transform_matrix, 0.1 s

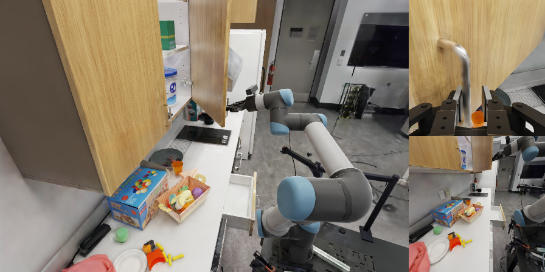R 400 -283 775, 90 -25 -35, -27 -96 0, 20. Camera 282 697 1168, 21 -84 -49, -97 -24 0
matrix: 0.333 -0.270 0.903 0.400 -0.096 -0.963 -0.253 -0.283 0.938 -0.003 -0.347 0.775; gripper: 0.020

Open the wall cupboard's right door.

matrix: 0.334 -0.259 0.906 0.387 -0.093 -0.966 -0.241 -0.295 0.938 -0.003 -0.347 0.775
